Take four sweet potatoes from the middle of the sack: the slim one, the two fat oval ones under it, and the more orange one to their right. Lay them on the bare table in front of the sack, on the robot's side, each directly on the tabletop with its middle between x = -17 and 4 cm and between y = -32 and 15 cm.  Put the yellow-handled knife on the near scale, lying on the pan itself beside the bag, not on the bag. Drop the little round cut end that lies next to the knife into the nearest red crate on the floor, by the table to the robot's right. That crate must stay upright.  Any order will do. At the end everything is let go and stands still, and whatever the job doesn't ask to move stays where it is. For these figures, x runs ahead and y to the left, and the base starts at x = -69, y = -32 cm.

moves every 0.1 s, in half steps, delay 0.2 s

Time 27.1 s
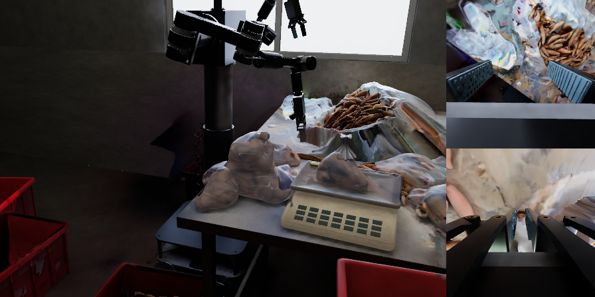C521 R593652684516599495529500596015 L608549812530595490531480407086 E500560

R500472500
R501480497
R502492499
hold
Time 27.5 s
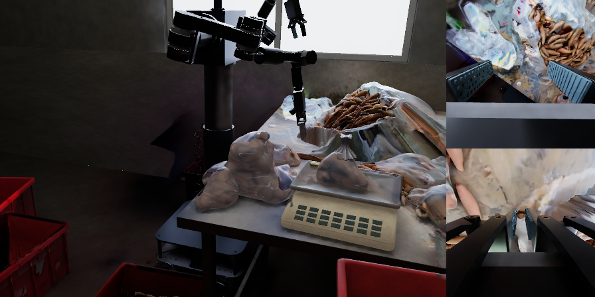C521 R593647684516599495529500596015 L608549812530595490531480407086 E500560

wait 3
R503498486499502498500
R514488446496508500500
R527474390490518502500
R536456339485526501500
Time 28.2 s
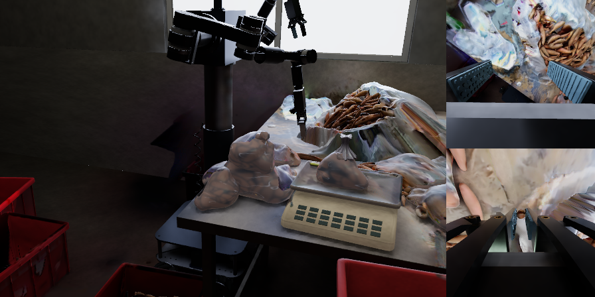C521 R594645679516598494532501595015 L608549812530595490531480407086 E500560

R534434301485532501500
R526412272485540501500
R508390252485546501500
R484368246489550500500
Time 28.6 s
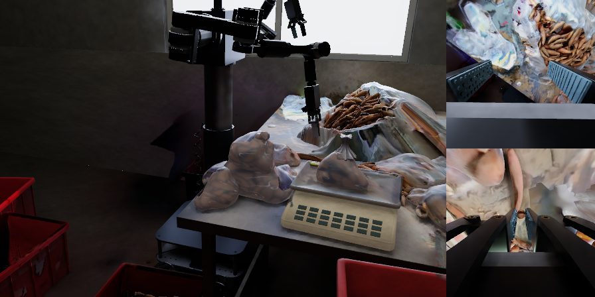C521 R600632639512597480553511584015 L608549812530595490531480407086 E500560

R458352249493554498500
R429344268499554498500
R403342291505554496500
R383346317511554494500
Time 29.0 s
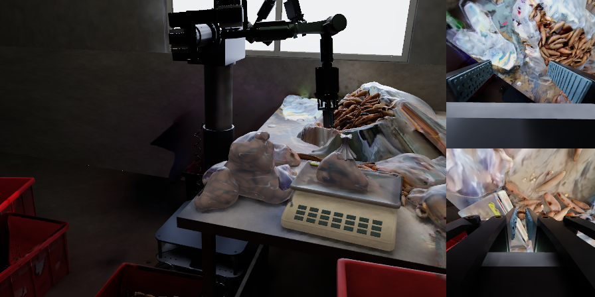C521 R591601586502596472581515557015 L608549813530595490531480407086 E500560

R367358349516552492500
R360376381522546490500
R359394407523540487500
R367414436523536487500
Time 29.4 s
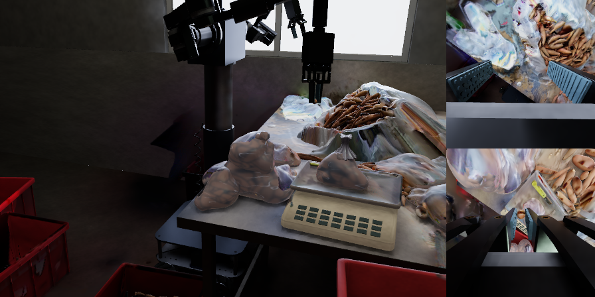C521 R564571553498599484597506524015 L608549813530595490531480407086 E500560

R378434458525530486500
R393450471523522487500
R417464484519516489500
R440476493514512491500
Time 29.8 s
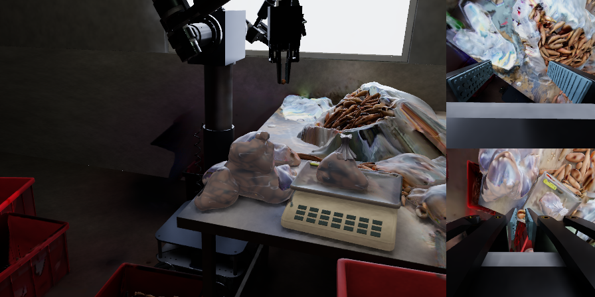C521 R537556543505600501600495502015 L608549812530595490531480407086 E500560

R466488496509508495500
R487494499
hold
hold
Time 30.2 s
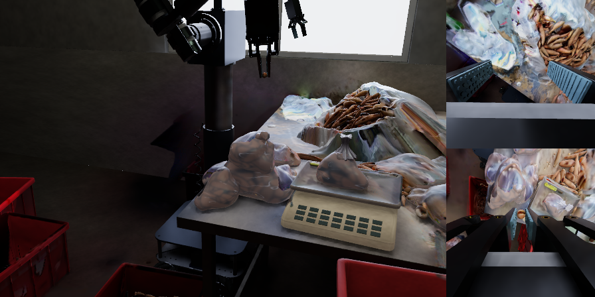C521 R527553542510599508599491495015 L609549812530595490530480407086 E500560

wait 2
R496502491499502498500
R487502464498510494500
R468504431496522491500
R446508401495534487500
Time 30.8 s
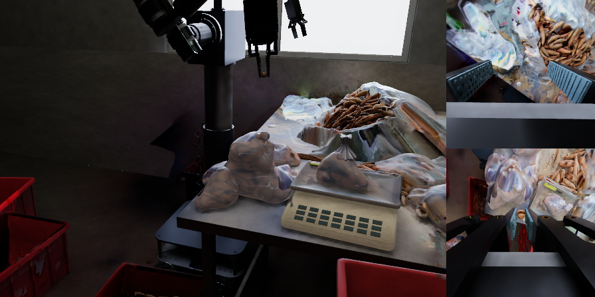C521 R526553539512599507599489492015 L609549812530595490531480407086 E500560

R421518376494544483500
R394534358496550482500
R362556351497556482500
R332580357500562483500
